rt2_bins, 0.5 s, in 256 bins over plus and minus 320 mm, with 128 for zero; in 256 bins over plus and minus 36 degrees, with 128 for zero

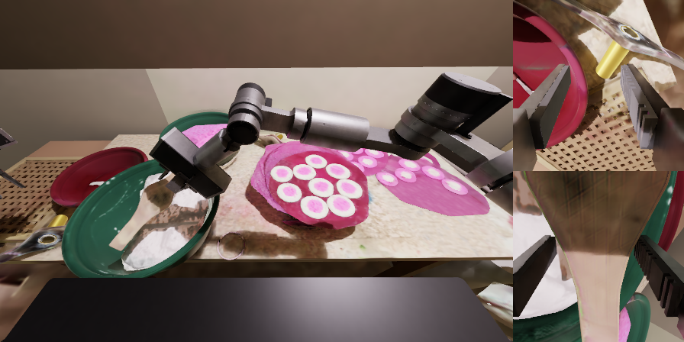R 439 235 191, 23 70 -68, 20 65 74, 49. L 384 577 237, 7 11 -99, -85 52 0, 31. Base. Head 0 45. Camera 143 -1 537, 70 0 -71, 0 -100 0

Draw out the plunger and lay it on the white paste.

0 129 131 119 128 128 128 230 128 128 128 128 128 128 171 128 128 128 128 128
